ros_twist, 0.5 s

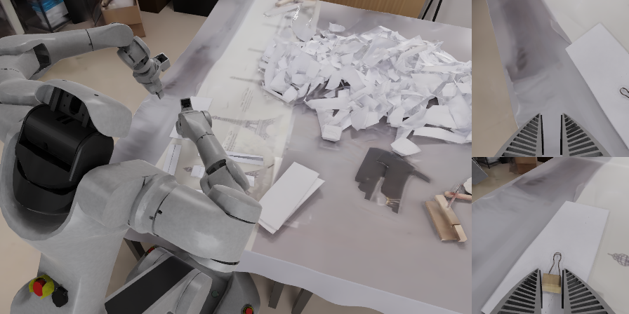R 571 296 19, 51 48 -71, 69 -73 0, 29. L 576 438 125, 39 25 -88, -18 -92 -34, 25. Camera -163 -361 985, 55 32 -77, 50 -87 0

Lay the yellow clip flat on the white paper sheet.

right_twist: {linear: {x: 0.000, y: -0.001, z: 0.002}, angular: {x: -0.01, y: 0.00, z: 0.00}}
right_gripper: {position: 0.046}
left_twist: {linear: {x: 0.000, y: 0.000, z: 0.000}, angular: {x: 0.00, y: 0.00, z: 0.00}}
left_gripper: {position: 0.026}
